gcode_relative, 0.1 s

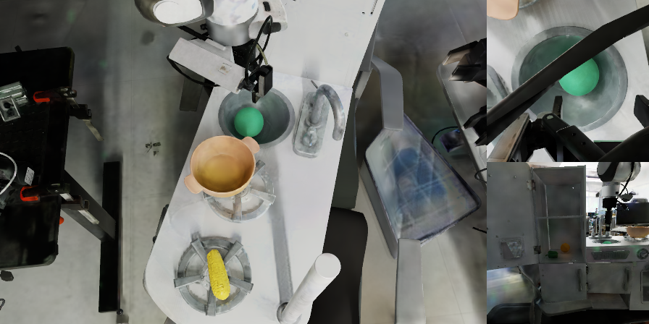R 773 -11 341, 7 -2 -100, -78 63 -7, 71. Camera 739 -531 1038, 4 46 -89, 100 -7 0

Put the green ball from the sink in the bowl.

G91 G1 X0.3 Y1.8 Z-1.5 A0.2 B-0.2 C0.0 S70.7
